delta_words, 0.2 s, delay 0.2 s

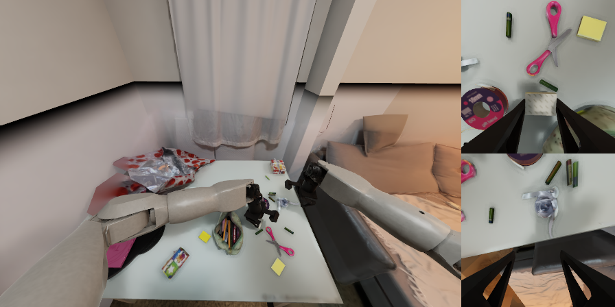R 373 622 416, -1 100 0, 27 0 96, 77. L 139 675 325, 26 95 -17, -55 -1 -84, 49. Base. Camera 733, 0 61 79, 100 0 0

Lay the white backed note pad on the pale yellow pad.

R left 14 down 2 away 8 tipaway 0 close 1 L right 11 down 1 near 45 cw 4 close 5 B500500500
